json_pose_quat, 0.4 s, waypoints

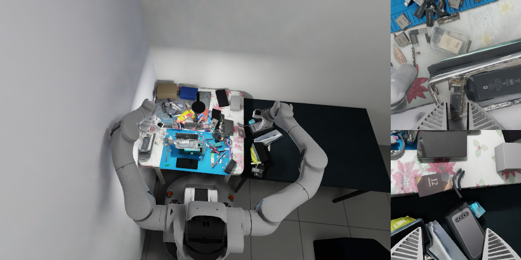R 662 -357 157, 31 6 -95, 94 -17 29, 80. L 588 392 86, 4 26 -97, -95 32 5, 26. Camera -100 38 1399, 48 2 -87, 5 -100 1
{"right": {"position": [0.662, -0.357, 0.157], "rotation": [0.076, 0.754, 0.638, 0.138], "gripper": 0.080}, "left": {"position": [0.588, 0.392, 0.086], "rotation": [0.091, -0.574, 0.808, 0.095], "gripper": 0.026}}

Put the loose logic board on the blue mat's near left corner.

{"right": {"rotation": [0.076, 0.753, 0.639, 0.139], "gripper": 0.082}, "left": {"position": [0.585, 0.389, 0.073], "rotation": [0.092, -0.573, 0.809, 0.093], "gripper": 0.027}}
